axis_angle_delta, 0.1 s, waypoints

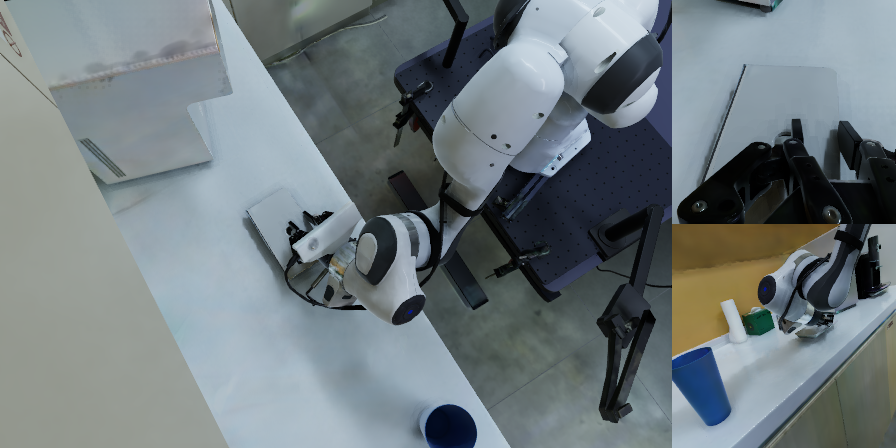R 578 -71 39, 18 -81 -56, -98 -17 -8, 34. Camera 674 239 1082, -14 -25 -96, -86 50 0

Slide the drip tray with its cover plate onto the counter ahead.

position: -0.6 1.1 1.4; rotation: -0.35 -0.01 -0.94 2.1; gripper: 0.0
